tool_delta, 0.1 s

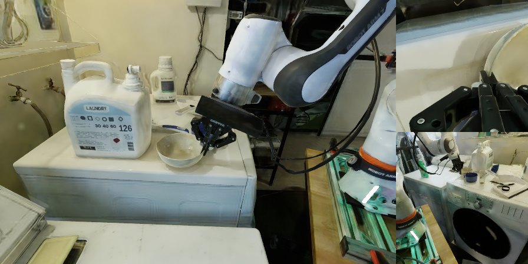R 28 306 452, -29 96 5, -94 -29 18, 4. Camera 479, 2 48 88, 100 -3 0

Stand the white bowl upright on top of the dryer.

R524499467500503490496
